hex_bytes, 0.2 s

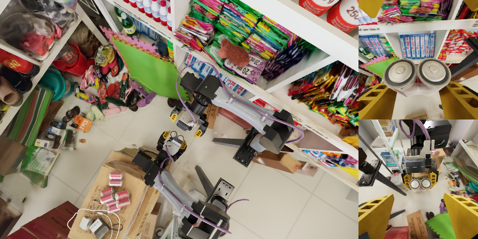R 21 765 34, -45 57 -68, -83 1 56, 93. L -16 854 -8, 46 47 75, 84 4 -54, 66. Camera 962, 0 100 9, 100 0 0

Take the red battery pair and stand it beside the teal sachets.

81A8057FA8018117E90007FB8057FC8018037F754A
